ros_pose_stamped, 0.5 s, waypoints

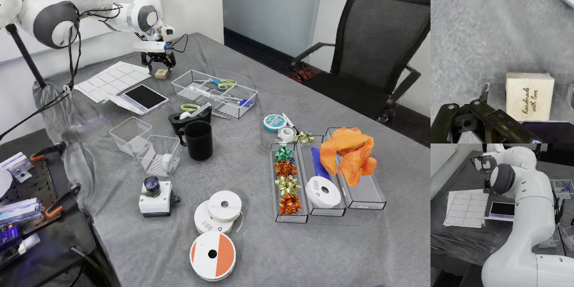R 685 356 17, -3 -1 -100, -68 73 1, 88. Camera 266 -727 611, 39 62 -68, 82 -58 -6
pose: {position: {x: 0.6847, y: 0.3556, z: 0.0172}, orientation: {x: 0.366, y: -0.930, z: -0.002, w: 0.014}}
gripper: {position: 0.0880}

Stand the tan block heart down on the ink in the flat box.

pose: {position: {x: 0.6916, y: 0.3605, z: 0.0159}, orientation: {x: 0.366, y: -0.931, z: -0.002, w: 0.002}}
gripper: {position: 0.0477}
